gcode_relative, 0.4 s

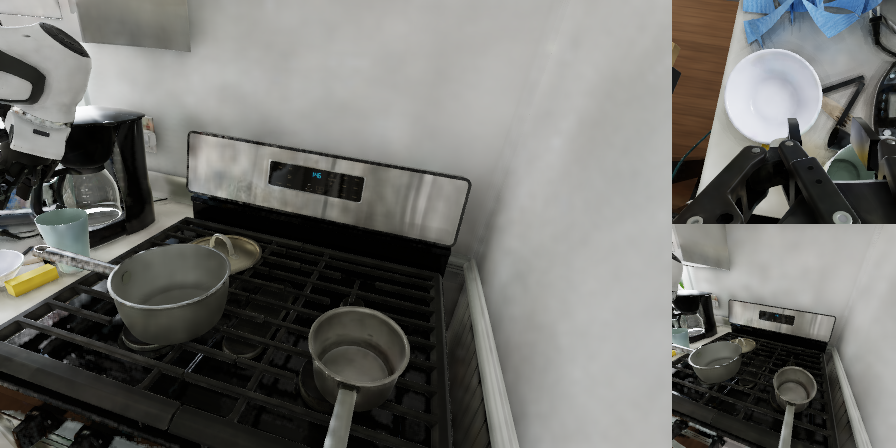R 408 202 186, -20 50 -84, 94 34 -2, 42. Camera 123 -601 486, 83 34 -43, 42 -90 11

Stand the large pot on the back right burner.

G91 G1 X37.2 Y-89.0 Z-0.3 A-16.4 B-3.1 C6.2 S41.7
